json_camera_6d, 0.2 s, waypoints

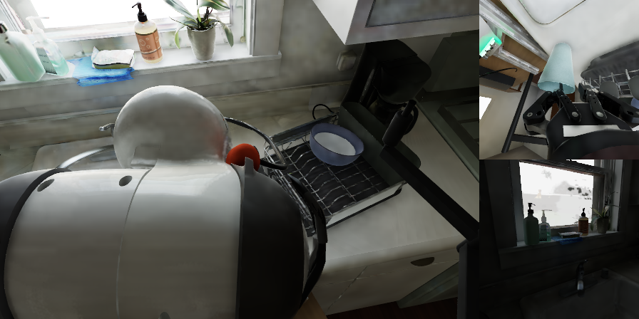R 79 169 776, 63 70 33, 34 -64 69, 43. Camera 835, 0 -62 -78
{"arm": {"position": [0.079, 0.169, 0.776], "rotation": [-0.695, 0.321, 0.643, 0.342, -0.639, 0.689], "gripper": 0.043}}

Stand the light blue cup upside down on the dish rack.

{"arm": {"position": [0.084, 0.169, 0.780], "rotation": [-0.677, 0.316, 0.665, 0.357, -0.649, 0.672], "gripper": 0.044}}
